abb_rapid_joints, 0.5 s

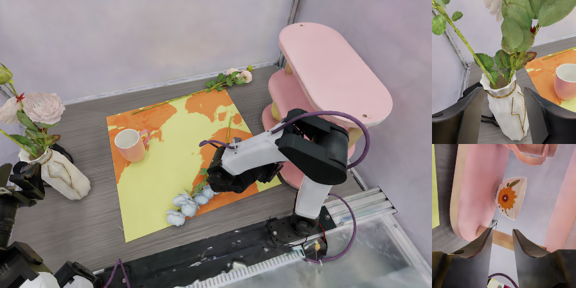R joints 53 98 47 -83 60 47, 175 -293 109, 48 -80 -37, 21 -31 93, 27. L joints 39 20 25 4 47 5, 238 343 285, 99 -14 10, -11 -97 -20, 49. Camera -124 -3 736, 55 -15 -82, -28 -96 0
T_ROB_R: MoveAbsJ [53.2,98.1,47.4,-83.2,59.9,47.5], vmax, fine, tool0;
T_ROB_R: g_MoveTo 26.6;
T_ROB_L: MoveAbsJ [39.3,20.4,25.5,4.0,46.8,4.8], vmax, fine, tool0;
T_ROB_L: g_MoveTo 49.0;

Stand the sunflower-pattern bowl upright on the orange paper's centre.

T_ROB_R: MoveAbsJ [50.5,94.7,42.8,-76.3,62.6,41.5], vmax, fine, tool0;
T_ROB_R: g_MoveTo 50.3;
T_ROB_L: g_MoveTo 50.0;
